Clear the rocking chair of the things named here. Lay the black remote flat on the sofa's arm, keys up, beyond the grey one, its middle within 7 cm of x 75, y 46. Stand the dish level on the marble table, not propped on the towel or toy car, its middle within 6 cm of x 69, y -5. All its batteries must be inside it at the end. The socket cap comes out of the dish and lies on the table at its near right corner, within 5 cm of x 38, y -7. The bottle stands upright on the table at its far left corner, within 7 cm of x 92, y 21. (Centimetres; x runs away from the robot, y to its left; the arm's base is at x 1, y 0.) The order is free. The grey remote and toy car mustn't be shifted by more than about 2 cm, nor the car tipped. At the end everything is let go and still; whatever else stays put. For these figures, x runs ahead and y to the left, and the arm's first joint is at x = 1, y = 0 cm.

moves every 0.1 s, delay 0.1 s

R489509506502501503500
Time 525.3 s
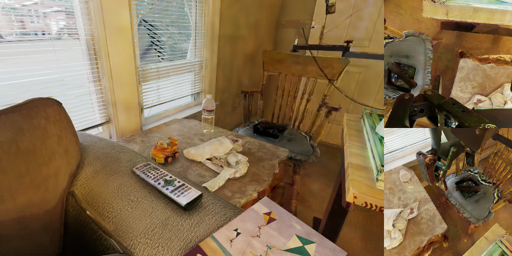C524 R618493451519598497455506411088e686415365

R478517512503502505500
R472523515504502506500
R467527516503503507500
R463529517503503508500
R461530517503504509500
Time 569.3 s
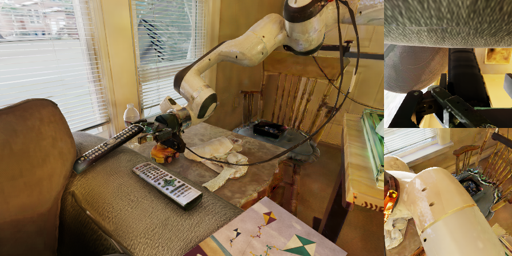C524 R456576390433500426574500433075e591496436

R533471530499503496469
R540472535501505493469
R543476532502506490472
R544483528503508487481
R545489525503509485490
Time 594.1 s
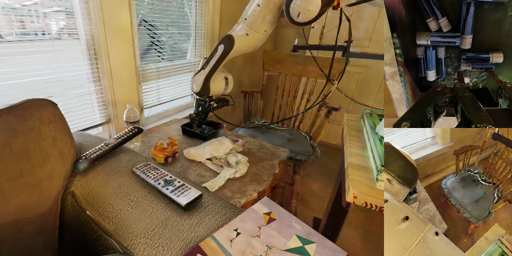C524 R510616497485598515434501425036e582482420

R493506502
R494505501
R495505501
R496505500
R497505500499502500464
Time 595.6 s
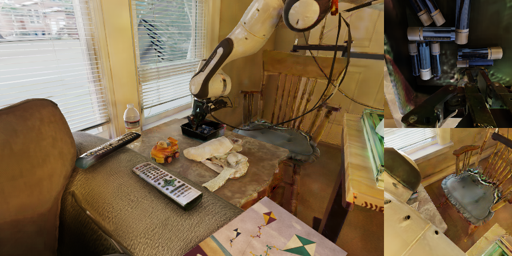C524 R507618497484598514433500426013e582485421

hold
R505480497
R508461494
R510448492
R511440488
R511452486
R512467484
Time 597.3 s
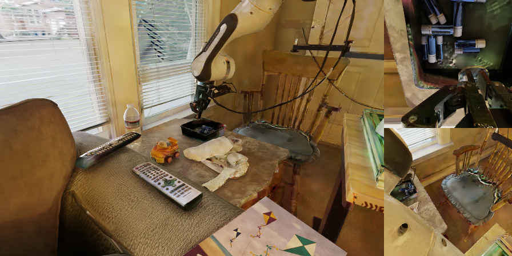C524 R510600495485598514434500425013e583468417

R499503502
R497502501
R496502501
R496502501
R497502501
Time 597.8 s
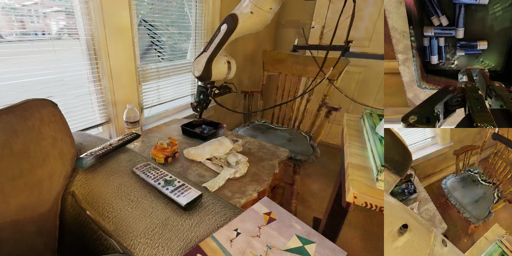C524 R511601495485598514433501425013e583468417

R497502501
R497502501
R498502501
R510499494
R522496486
R531494480
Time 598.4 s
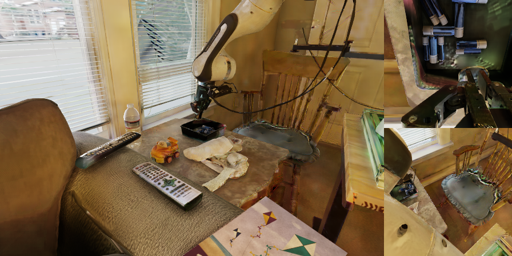C524 R512601495484598515433501426013e583467416

R540491472
R544487466
R547485464497500499490
R549486462497500498490
R550487462496500498490
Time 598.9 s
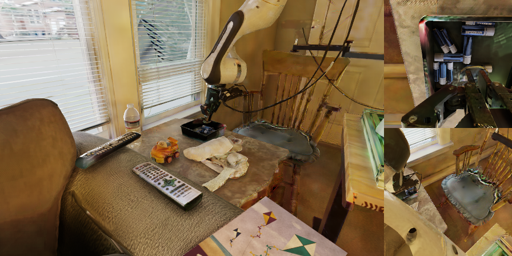C524 R525601488485598516433502426013e585459415

R550489462496500499490
R550490463496500499490
R549490464497499499490
R548490466497499499490
R547490466497499500490
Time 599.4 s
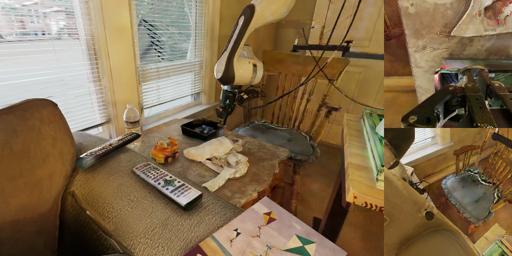C524 R542602478488598514433503426013e590450415

R547489466496499500490e529468515
R546489467496500500490
R546488469497500500490
R545488469497499500490
R545489468497499500490
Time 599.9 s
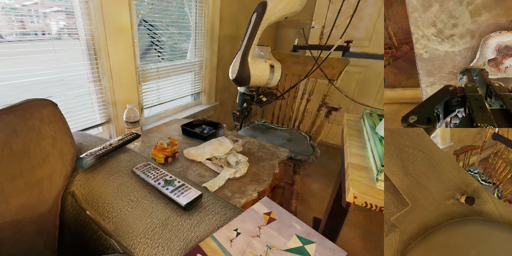C524 R557602469490599512433502426013e596444420

R544492469497499500490
R544495470
R542498472498499500490
R538507475
R533515478
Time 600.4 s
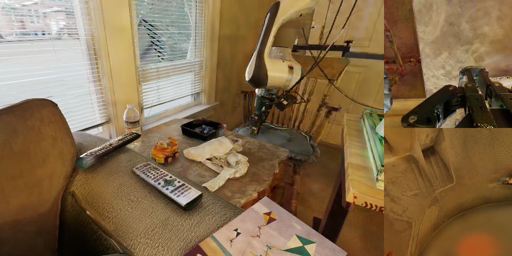C524 R575604458492599510432502426013e605442432

R526522480
R518523484498499501490e510522528
R511523487e504523521
R505521490
R502517492
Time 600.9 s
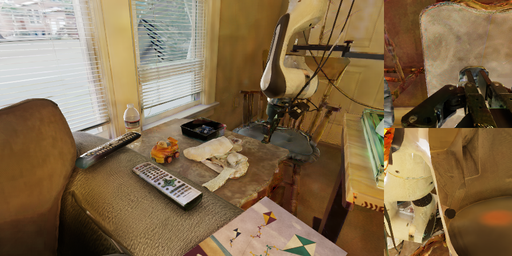C524 R584611453492599509434501425013e610448442

R501515494
R500513497
R499512499
R497510500
R496510500
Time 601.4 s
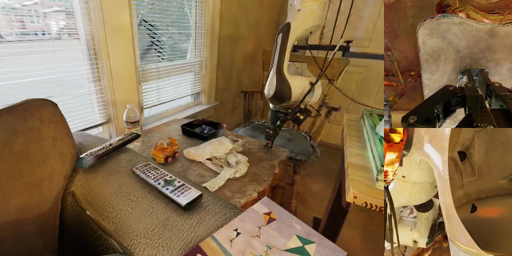C524 R586615451493599509434502425013e609453444

R496510500
R496510499e498510504
R495508500e498508503
R496506500
R496503500
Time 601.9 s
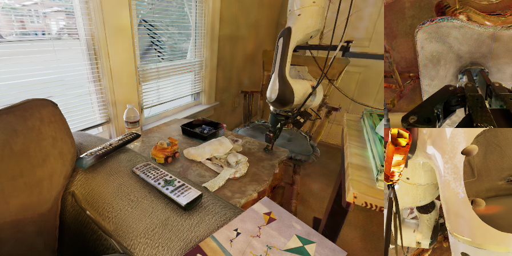C524 R587618451492599508434501425013e609456446

R494502500
R494502500
R494502500
R496502500
R498501500
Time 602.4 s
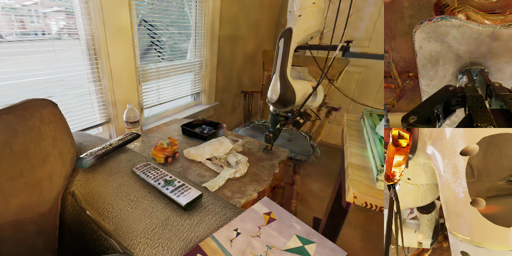C524 R585619451491599508433500425013e609456446

hold
hold
hold
R499500500500500500527
R500500500500500500527
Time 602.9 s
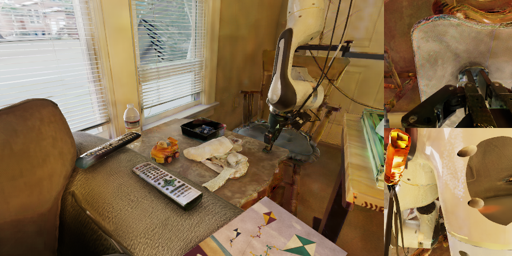C524 R585619451491599509433500426013e609457446

R500500500500500499526
R500500500500500499518
R500500500500500500510
hold
hold
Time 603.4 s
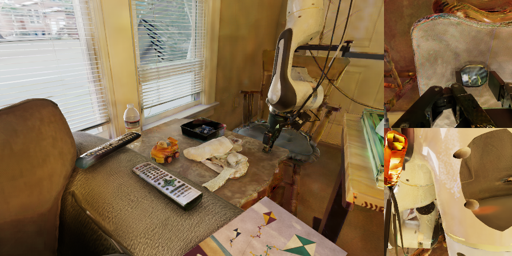C524 R585619451491599509433501425040e609457446

hold
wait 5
R497480498500498501539
R493461495499496501539
R478446488499489504537
R467435482499483507528
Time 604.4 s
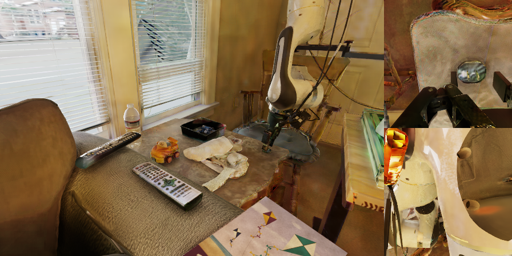C524 R583616451489599509434500425055e610454445

R459432476499477509519
R458434473499474509511
R460439473499473509500
R460442473500472509500
R458446473500472509500
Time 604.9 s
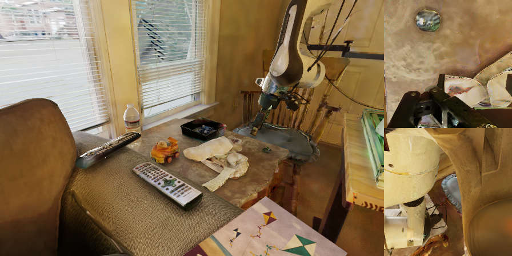C524 R562594442473596503458491410079e616437437

R457450474500472508500
R460458477501474507500
R463466480501476506500
R465472482501478506500
R463476483501480506500
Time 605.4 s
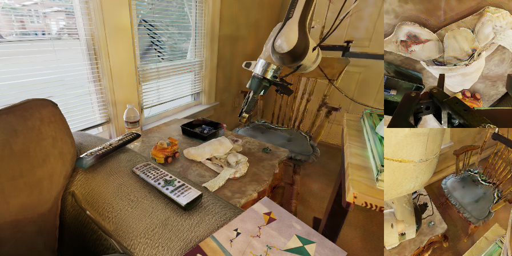C524 R546580434463593495483488402079e622430433

R461479484501480506500
R460481484501481506500
R457484484500481506500
R455487483500481506500
R454490483500481506500
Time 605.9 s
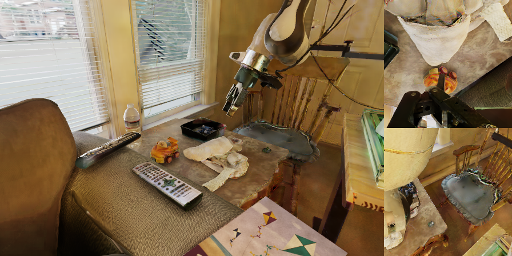C524 R531572428457589488505488401079e623429434

R453492483499481506500
R452493482499481506500
R451494481499481507500
R449494481500481507500
R449495480500481507500
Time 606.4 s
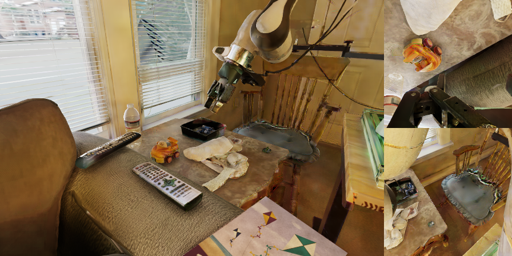C524 R514567422453585477527489404079e621435438

R449495479500481506500
R448495479500481506500
R448495479500481507500e483532515
R448495480500482507500e482534515
R449495480500482507500
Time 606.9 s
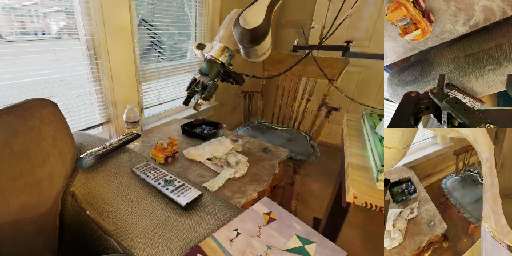C524 R498564417451582469544492410079e616442441

R449496480500482507500
R448496480500482507500
R448496479500482507500
R450497480500482506500
R455498481500484506500
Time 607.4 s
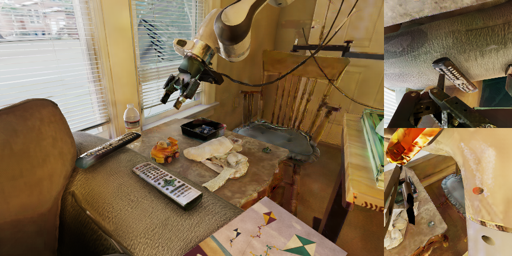C524 R480560410451577458561496421079e610453444

R461500483501486505500
R472502487501489504500
R479506487501491502500
R483508487501493502500
R485509487501493501500
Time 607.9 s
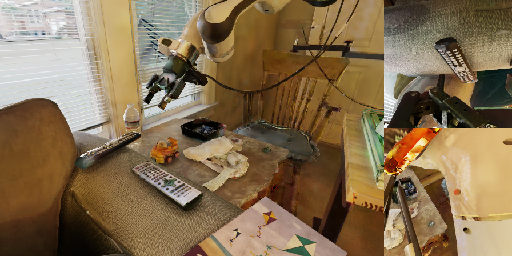C524 R471559407452574454568498427079e605460444

R486509486502494501500
R487509487502494501500
R488509488502494501500
R489509489503494500500
R491509490503495500500
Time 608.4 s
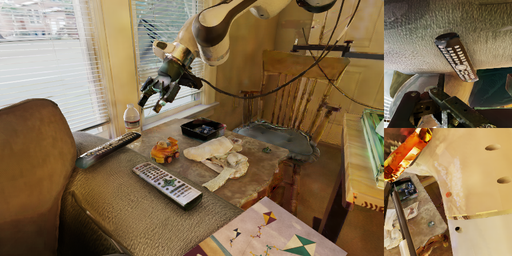C524 R467561404452573452570499428079e602464443

R493509491503495500500
R495508493503495500500
R497507494503495500500
R498506495503496500500
R498506495503496499500
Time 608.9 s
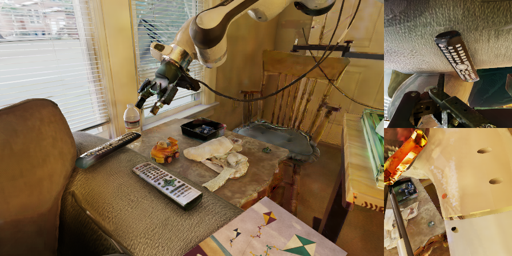C524 R465562404451572451570499429079e600466443

R498505494504496499500
R498504495503496499500
R499503497502497500500
hold
hold
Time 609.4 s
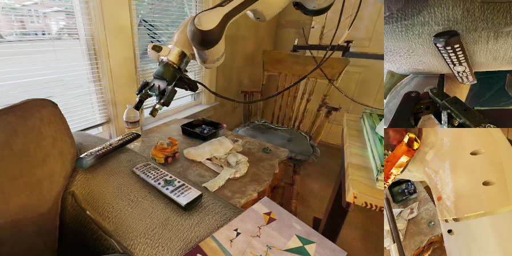C524 R465563402454574451573500431079e599467442

R501501502
hold
hold
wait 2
R513485506500500500509
R525470514500500500509
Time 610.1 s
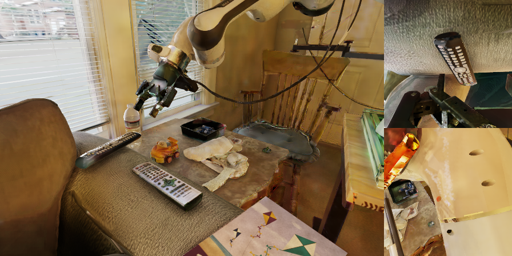C524 R465564403454574451573501431081e601465443

R538455521500500500507
R550445526
R554448523
R553455518502499497500
R542472507502499497500
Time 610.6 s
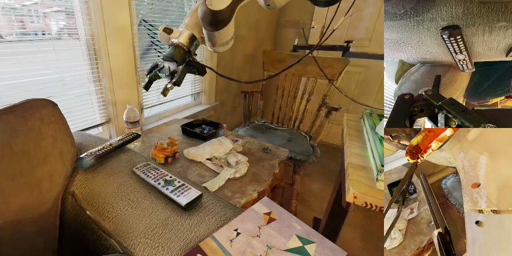C524 R473549412452572451572501431088e610458448

R530484499501500497500
R520493494
R514496492
R511496494
R510496496
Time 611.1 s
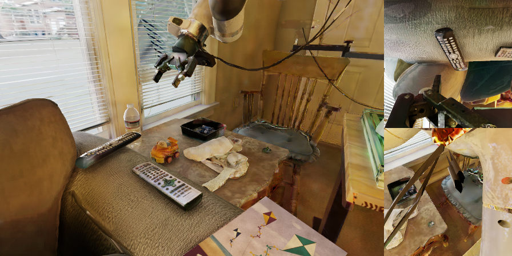C524 R480544414453574451573501432088e617452449

R509495497
R509495497
R508495498
R506496500
R503497500
